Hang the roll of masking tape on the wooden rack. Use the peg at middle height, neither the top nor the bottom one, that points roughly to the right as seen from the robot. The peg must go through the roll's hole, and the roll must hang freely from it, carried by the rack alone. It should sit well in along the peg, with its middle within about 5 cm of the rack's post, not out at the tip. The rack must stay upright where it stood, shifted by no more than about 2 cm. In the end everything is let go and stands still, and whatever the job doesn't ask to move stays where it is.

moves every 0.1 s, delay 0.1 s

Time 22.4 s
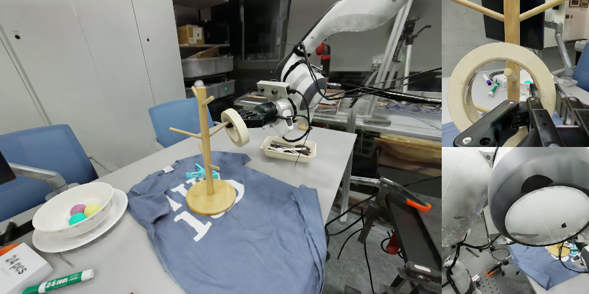C527 R502546378410502457457502590021e618452355

R480508500500504503490
R483506501500504503490
R485504501500504503490
R486503501500504503490
R488504501500504503490
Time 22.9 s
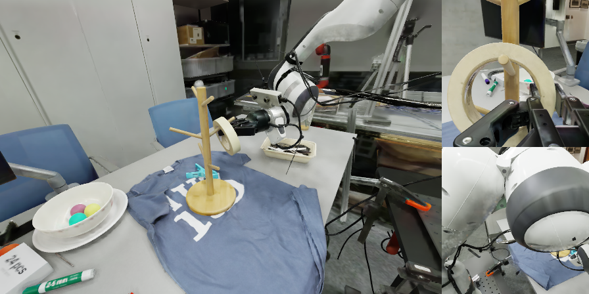C527 R496551376409502458458501591021e615456357

R489505501500503502490
R490506501500503502490
R491507501500503502490
R493506501500503502490
R495505501500503502490
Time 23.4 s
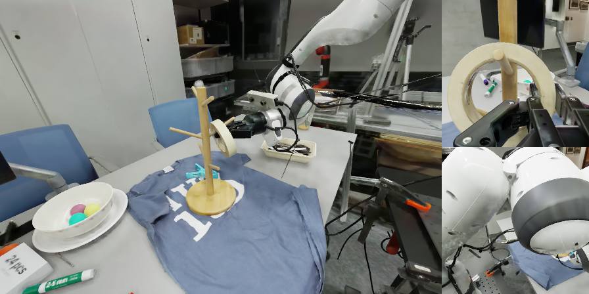C527 R494552376409501458458501591021e613458358

R496504502501503501490
R497503502501503501490
R498503502501503501490
R498503502501503501490
R498503502500503501490
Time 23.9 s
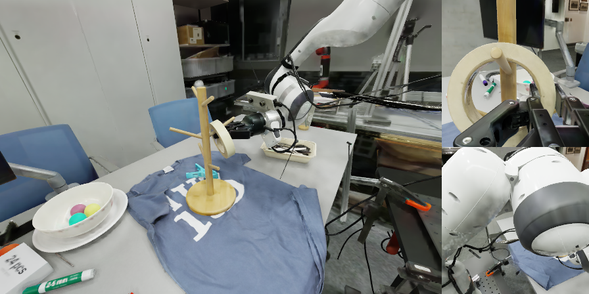C527 R493552376409500458458501591021e613459358

R499503501
R500502500
hold
R502501500
R503501500
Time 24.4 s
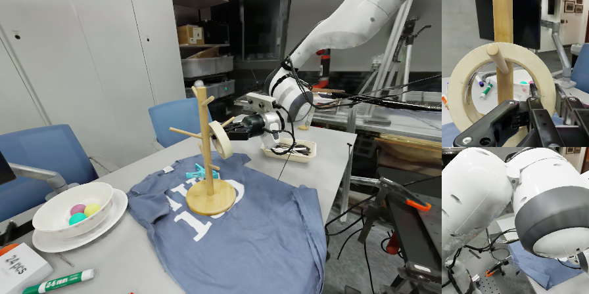C527 R492553376408499460460501592021e613460359

R503501500
R502500500
R502500499
R502500499
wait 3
R501500499501500499528
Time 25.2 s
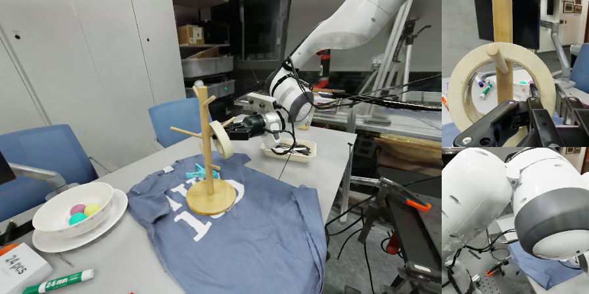C527 R492553376408499461461501592021e614460359

R501500499501500499528
R501500499501500499528
R499495498500499501519
R498493499499499501509
R498492499
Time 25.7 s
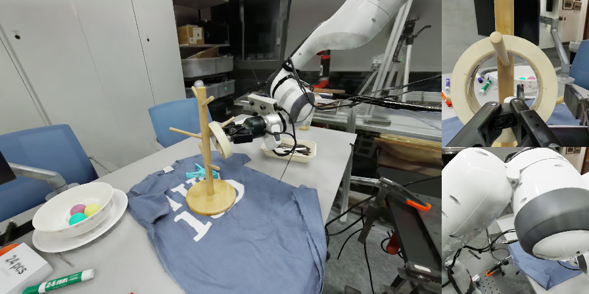C527 R493555376408501461461500592050e614460359

R498492499
R498493499
R498494500
R499496500
hold
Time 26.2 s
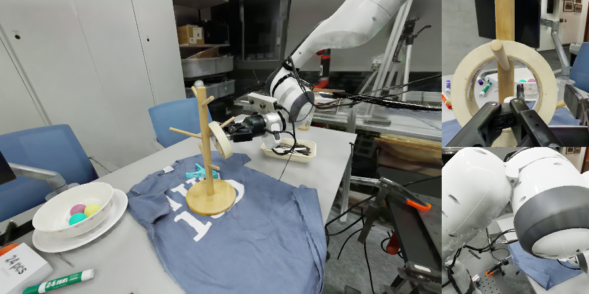C527 R493553376408500461461500592050e614460359

hold
R508501504
R517501508
R529500513
R540500517
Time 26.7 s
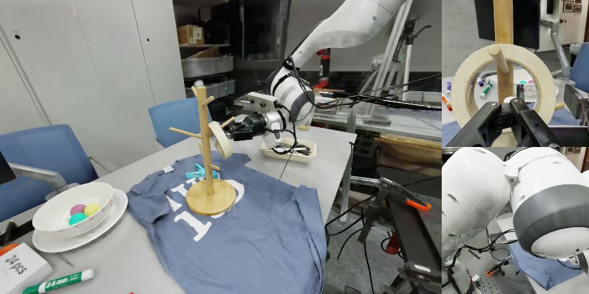C527 R494553377408499461461501592050e615459359

R549499519500499500527
R554498518500499500527
R549498514500499499535
R542499510500499499525
R527500503500499499515
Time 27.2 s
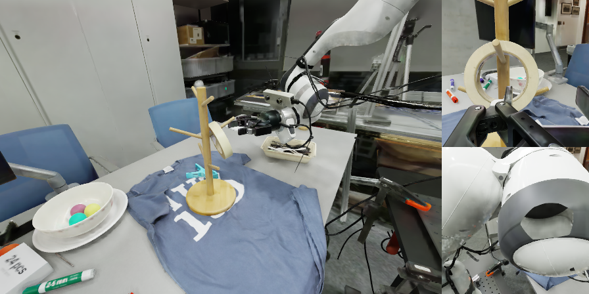C527 R509552386408498461461501592078e621458360

R515500497501499499505
R507501494
R505502493
R504502494
R504502494
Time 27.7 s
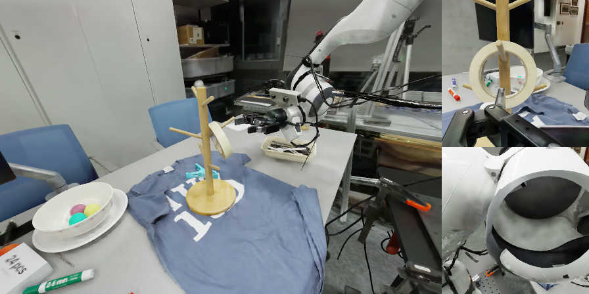C527 R513551387408498462462501592088e623456360

R504502495
R503502497
R503501499
R502501501
hold
